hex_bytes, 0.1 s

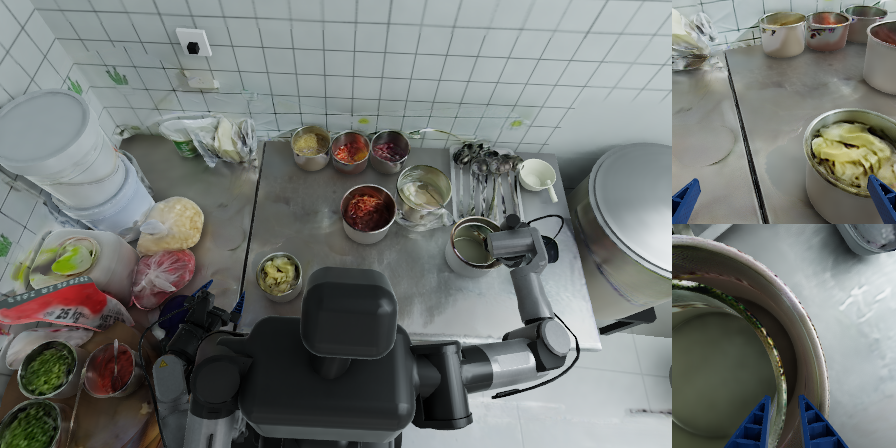R 528 1186 491, 23 94 25, 74 1 -68, 18. L -320 1107 358, 31 30 90, 94 2 -33, 101. Camera 1311, 0 89 46, 100 0 0

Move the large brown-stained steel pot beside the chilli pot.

8047F0836800800800D48800800800800800800000
